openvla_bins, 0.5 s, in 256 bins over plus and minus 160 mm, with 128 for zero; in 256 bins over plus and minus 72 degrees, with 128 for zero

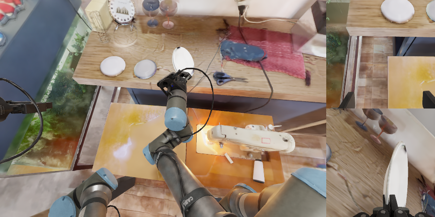R 81 -178 660, 13 -74 66, 74 -37 -56, 4. L -439 -14 473, 9 -12 99, 100 5 -8, 88. Camera 843, -5 -37 -93

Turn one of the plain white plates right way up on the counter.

131 134 152 114 172 85 0 128 128 128 128 128 128 255
